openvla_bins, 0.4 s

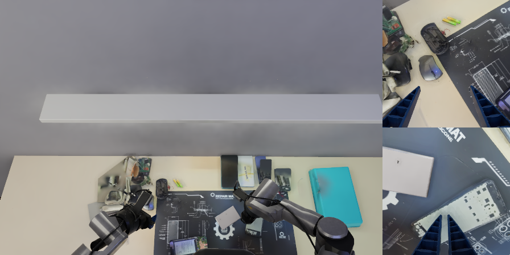R 259 384 1305, 2 50 87, 72 -61 33, 8. L -182 344 1241, 30 0 95, 85 45 -27, 74. Camera 1362, -2 -49 -87

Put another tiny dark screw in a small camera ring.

70 121 133 128 128 128 21 128 128 128 128 128 128 191
